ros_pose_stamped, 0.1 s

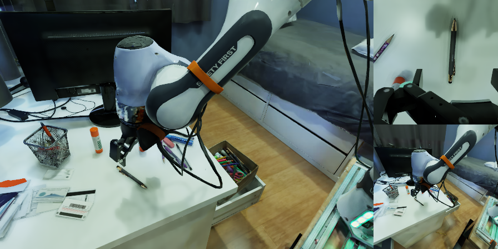R 537 393 110, 13 2 -99, -19 98 0, 88. Camera 111 608 579, 57 -56 -60, -67 -74 6
pose: {position: {x: 0.5373, y: 0.3929, z: 0.1096}, orientation: {x: -0.096, y: 0.993, z: 0.006, w: 0.067}}
gripper: {position: 0.0884}

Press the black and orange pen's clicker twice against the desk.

pose: {position: {x: 0.5393, y: 0.3939, z: 0.1104}, orientation: {x: -0.097, y: 0.993, z: 0.006, w: 0.067}}
